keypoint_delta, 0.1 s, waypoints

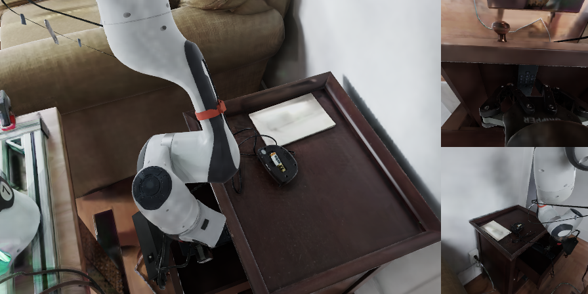R -42 879 310, 19 98 7, -35 0 94, 57. Camera 1026, 0 83 55, 100 0 0

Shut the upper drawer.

R473442491498501494495501503
